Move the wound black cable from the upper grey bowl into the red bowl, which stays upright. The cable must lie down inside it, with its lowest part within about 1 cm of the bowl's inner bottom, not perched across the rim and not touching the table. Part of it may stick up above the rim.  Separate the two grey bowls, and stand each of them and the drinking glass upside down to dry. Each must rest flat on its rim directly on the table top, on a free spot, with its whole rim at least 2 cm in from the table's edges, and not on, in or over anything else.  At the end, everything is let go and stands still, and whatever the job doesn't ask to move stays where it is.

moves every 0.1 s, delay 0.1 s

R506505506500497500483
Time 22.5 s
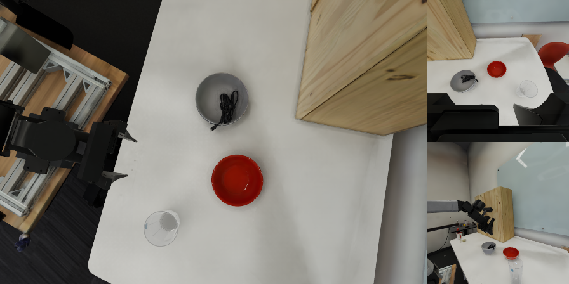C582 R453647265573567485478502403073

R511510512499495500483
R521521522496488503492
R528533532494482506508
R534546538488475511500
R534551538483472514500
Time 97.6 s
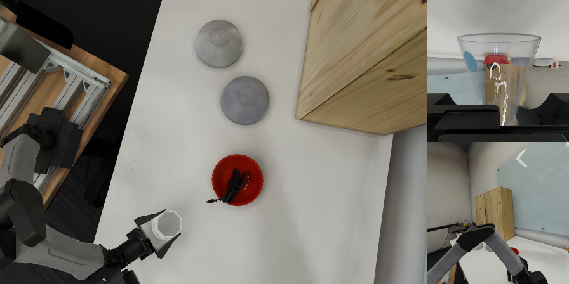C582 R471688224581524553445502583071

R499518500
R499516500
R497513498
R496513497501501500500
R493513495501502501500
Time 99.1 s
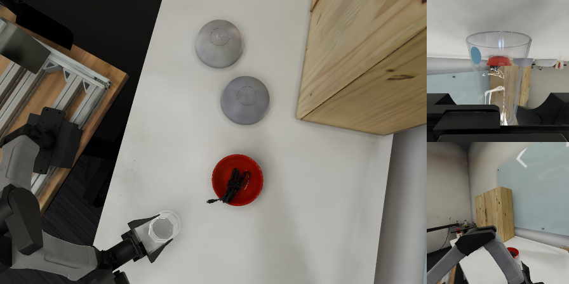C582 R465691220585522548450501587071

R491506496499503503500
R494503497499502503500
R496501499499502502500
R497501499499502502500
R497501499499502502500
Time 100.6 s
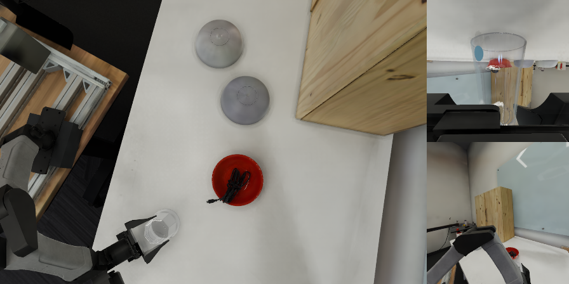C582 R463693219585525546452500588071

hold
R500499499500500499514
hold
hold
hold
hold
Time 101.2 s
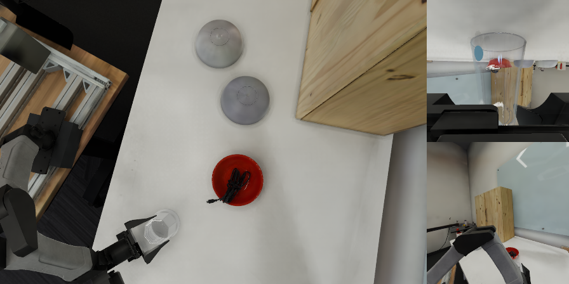C582 R463693219585525546452500588074

hold
R500493499
R500486499
R499476499
R499468498500501499500
R490465494500504499500
R482466490501506500500
R473471488503509501500
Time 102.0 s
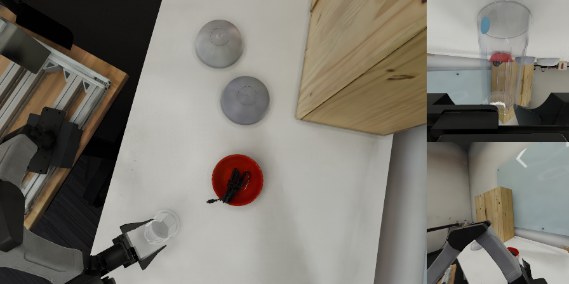C582 R462682217587524544454506588074

R469477489506510502500
R475484496508507503500
R484487500509505503500
R493495506508502503500
R497501508507500503500
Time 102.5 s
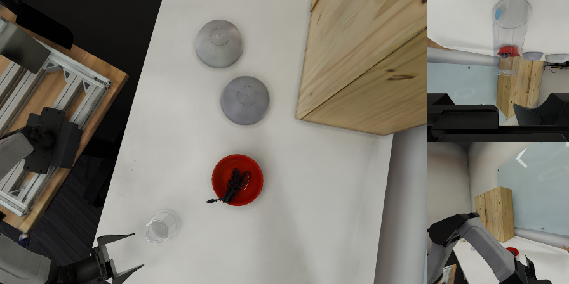C582 R453670211591524533464508593074

R498506508508500503500
R498508508508500503500
R499508507506500502500
R499508507506500502500
R499507506505500501500
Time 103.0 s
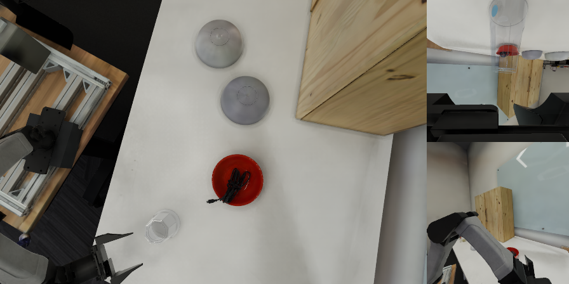C582 R452670212591524534464504593074

R500504504503499501500
R501502502
R501500500
hold
hold
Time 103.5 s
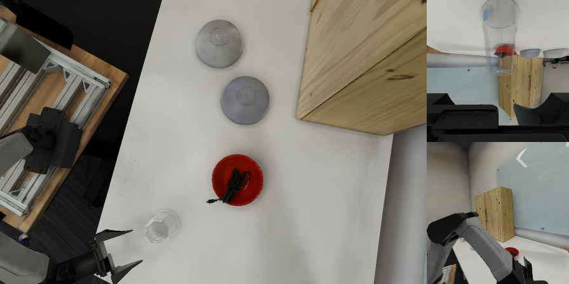C582 R452671213591525534464500593074

R501500498
R501500498
R501500498
R501501499
R500502499
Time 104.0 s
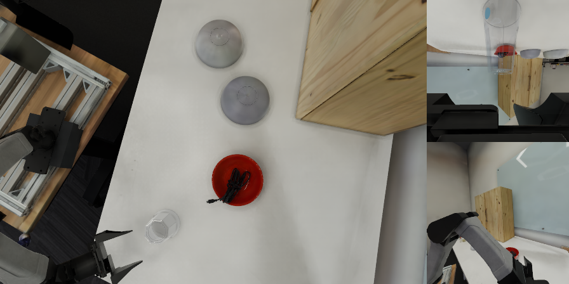C582 R452670212591525534464502593074

R500503499
R500503499
R500503500
hold
hold
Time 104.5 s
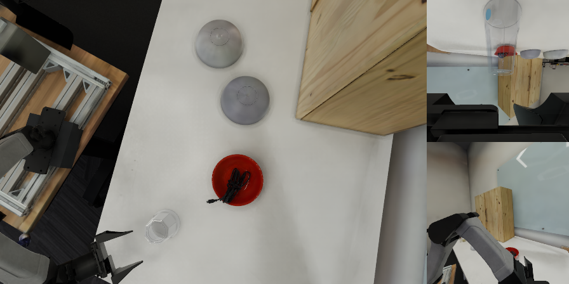C582 R452671212591525535464502593074

hold
hold
hold
hold
hold
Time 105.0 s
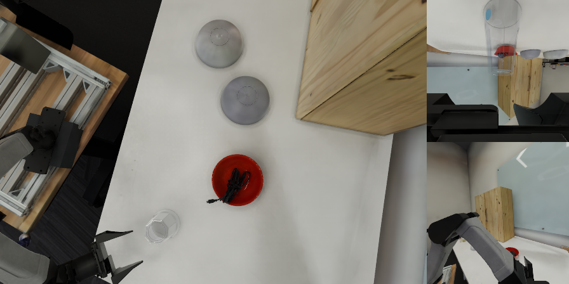C582 R452671212591525535464502593074

hold
hold
hold
hold
hold
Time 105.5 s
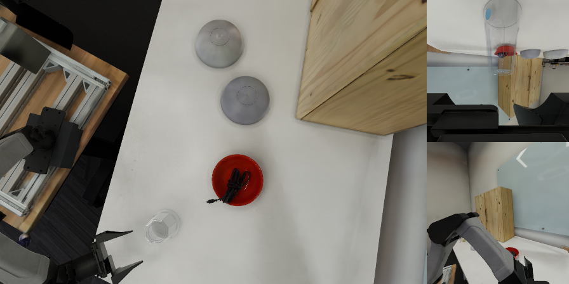C582 R452671212591524535464502593074

hold
hold
hold
hold
hold
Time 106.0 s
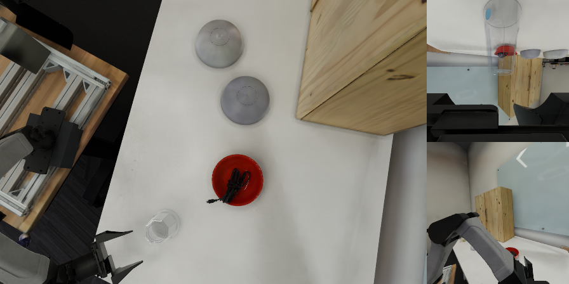C582 R452671212591524535464502593074

done
